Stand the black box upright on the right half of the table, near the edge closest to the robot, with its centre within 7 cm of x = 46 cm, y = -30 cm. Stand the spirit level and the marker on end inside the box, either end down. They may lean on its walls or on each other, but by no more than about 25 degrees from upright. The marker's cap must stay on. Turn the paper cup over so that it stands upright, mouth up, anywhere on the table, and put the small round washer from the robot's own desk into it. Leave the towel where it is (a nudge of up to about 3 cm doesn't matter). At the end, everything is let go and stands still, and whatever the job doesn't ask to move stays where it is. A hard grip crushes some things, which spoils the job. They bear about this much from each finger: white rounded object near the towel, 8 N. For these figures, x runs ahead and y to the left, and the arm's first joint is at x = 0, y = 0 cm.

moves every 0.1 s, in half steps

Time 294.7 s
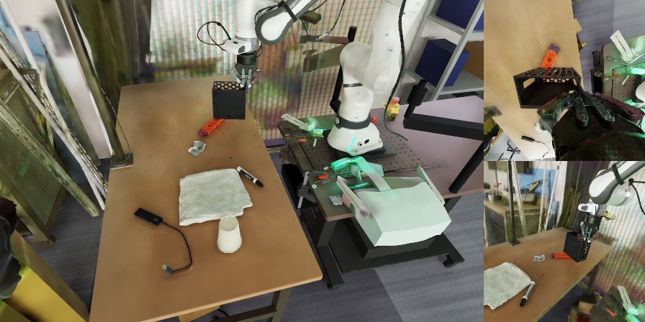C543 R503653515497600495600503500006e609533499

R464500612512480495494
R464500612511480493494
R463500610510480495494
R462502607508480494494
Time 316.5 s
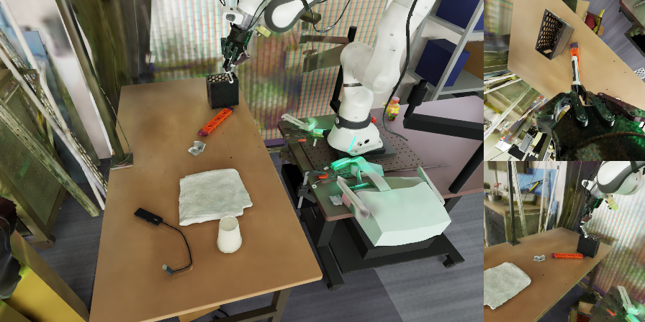C543 R485629515462593502572530437017e622534501

R432480588467532511490
R430484589469532511490
R429486591472532510490
R429486593472534510490
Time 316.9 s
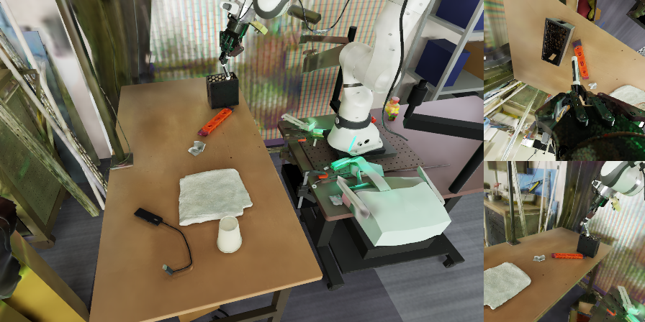C543 R481627527458590492559521422017e617534504

R429484593472534510490
R438486569483524507490
R444486564486520506490
R447484554486518506490
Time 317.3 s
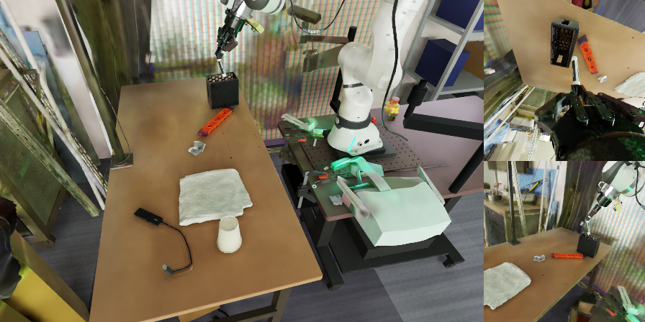C543 R475627539453587487545511411017e609533504

R449484553484518505490
R454484552486516504490
R456484547488514505490
R458484539492512504490
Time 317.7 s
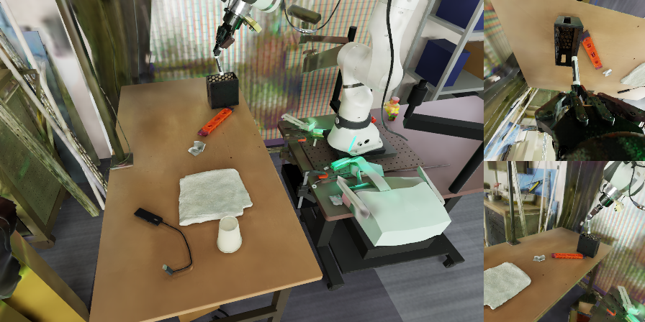C543 R473626546450585484537504407017e604533504

R460484533494508505490
R462484526497506503490
R465482525497506503490
R465482525497506503490
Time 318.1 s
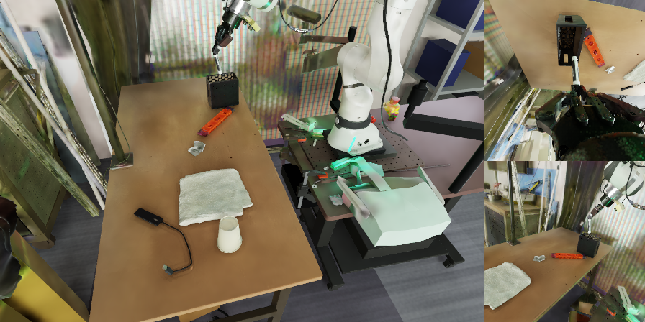C543 R472626548449584483534502406017e601533503

R464482526494506505490
R467482525496504505490
R469484519
R470484514
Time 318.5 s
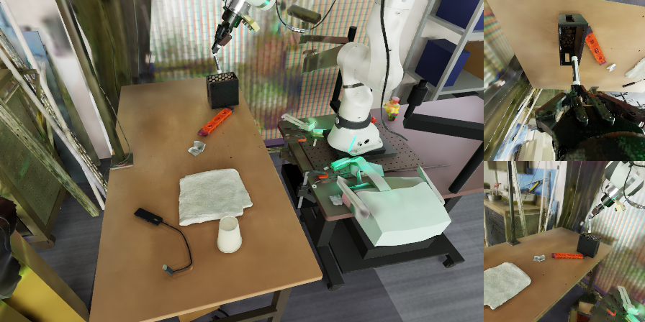C543 R471626551448584482531499405017e599534502

R470484509
R470482507
R472482510
R476486509
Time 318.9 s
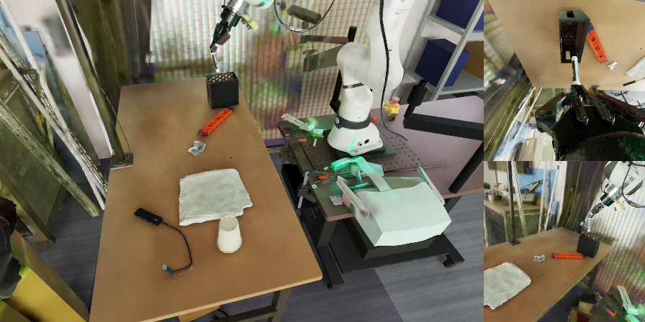C543 R469625551447583482531499405017e598534502

R483492507
R492498504
hold
hold
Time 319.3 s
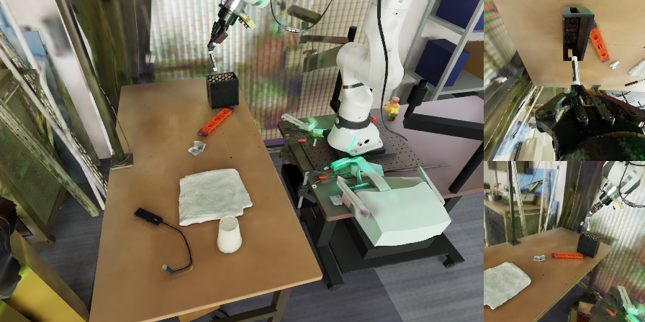C543 R467624552447583483531501405017e595534501

R504500499
R504498499
R503498497
R503498497
R501498496
R501498496
R501498496
R501498496
R501524496
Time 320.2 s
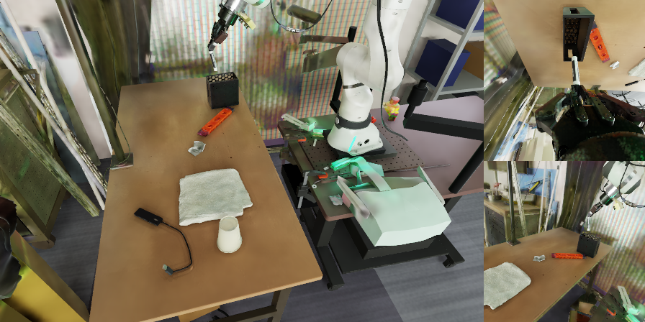C543 R467624552447583483531500405017e594534500

R501550496
R504576499
R505598506504502495490
R503608511506504494490
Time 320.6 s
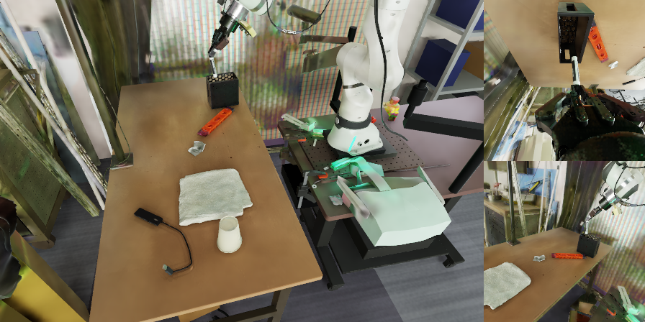C543 R467631550444580479533498405017e591534499

R501610515509504492490
R502610520509504492490
R503608522509504492490
R506584521508504494490
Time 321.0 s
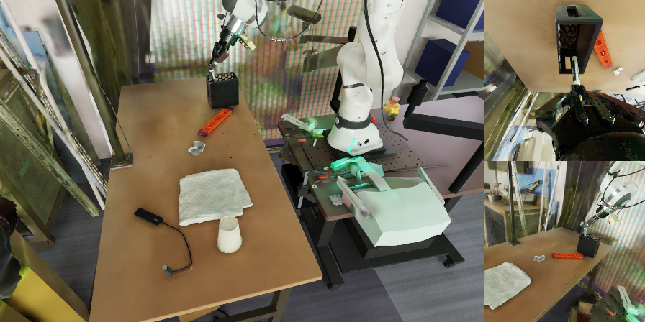C543 R467645549445581480532499405017e580537494

R507576519506504494490
R505566518506504495490
R503560516503504497490
R505548516504502495490
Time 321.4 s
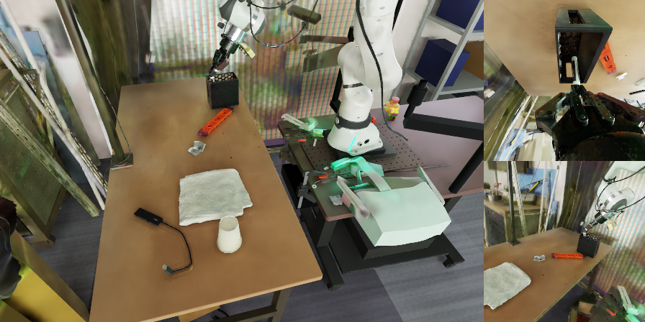C543 R467652550445582481532499405017e574539492

R505546516504502495490
R503542516504502495490
R501538515
R503538516
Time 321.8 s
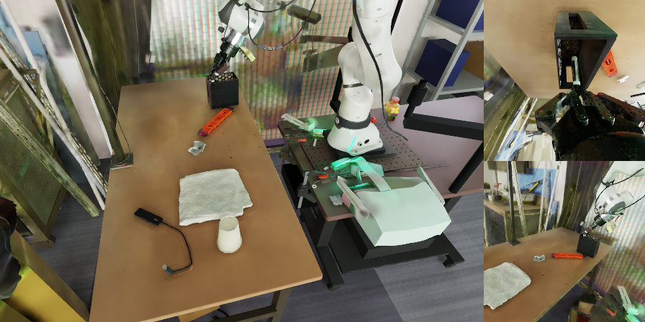C543 R467656550446582481532499405017e572541492

R503532516
R501532515
R501532515
R501534515
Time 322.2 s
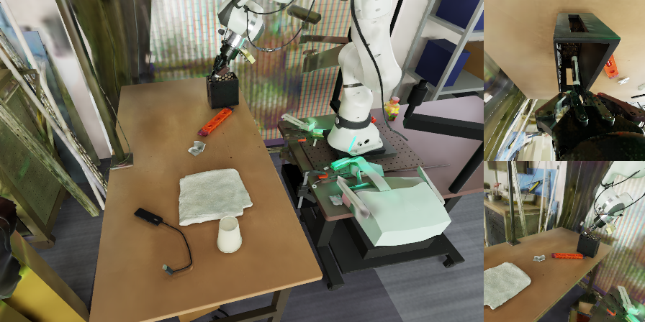C543 R467658550446582481532499405017e570541491

R501530517
R501526517
R501522517
R500518515
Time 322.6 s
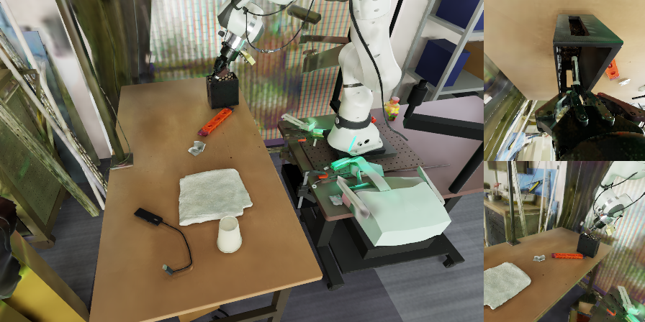C543 R467660550446582482532499405017e569542491

R500516515
R500516515
R501512511
R500508506
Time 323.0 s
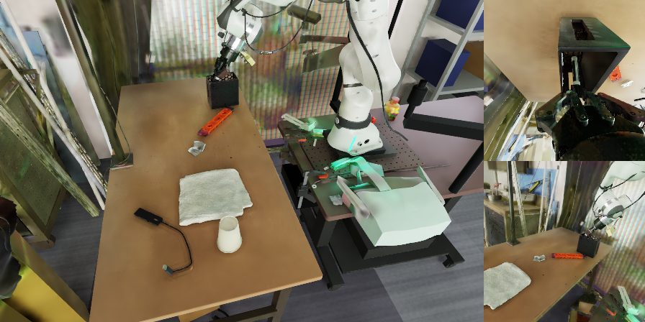C543 R467662552447583483531500405017e567543491

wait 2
R501496498
R501494498
R501496498
R501496498
R501496498
R503496499
R503496499
R503496499
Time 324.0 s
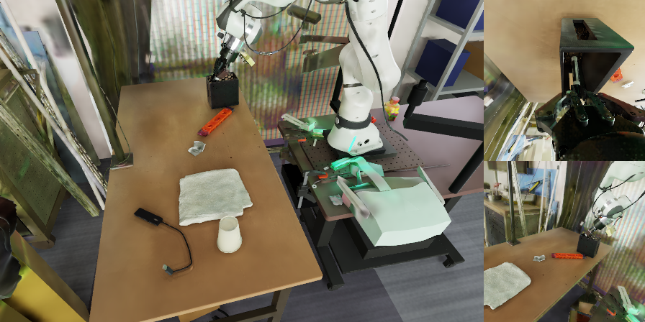C543 R467663552447583483531500405017e566543491

R503496499499500502514
R503496499499500502510
R503496499499500502510
R503496499
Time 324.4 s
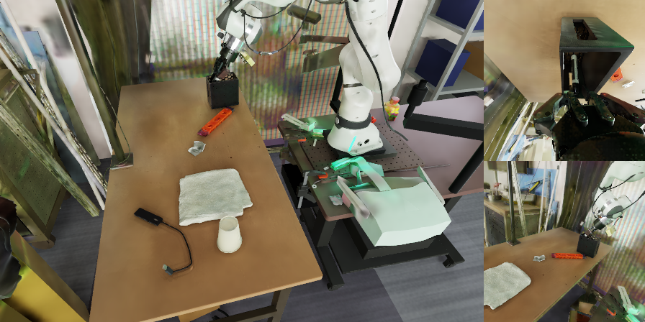C543 R467662552447583483531500405027e566543491

R503496499
R503498499
hold
R505502497
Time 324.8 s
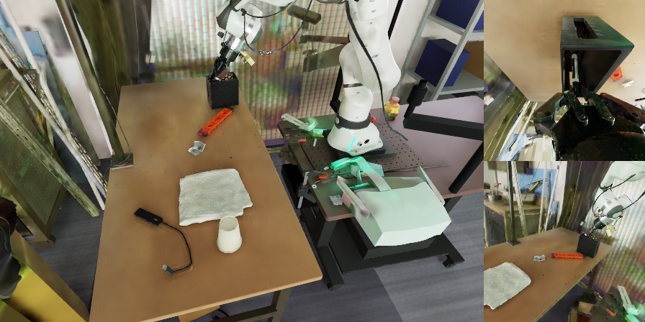C543 R467662552447583483531500405027e567543491

R505502497
R505502497
R503502497
R520470502
R535436509
R534420492507494492500
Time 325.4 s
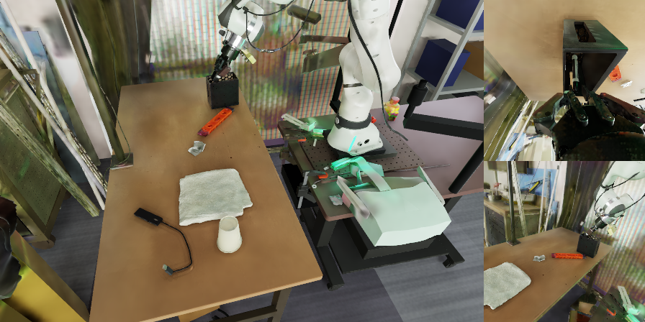C543 R469659554447583483532501405027e570541492

R527414467509488484500
R508444429516482476500
R494478408522478471500
R487506403527474467500
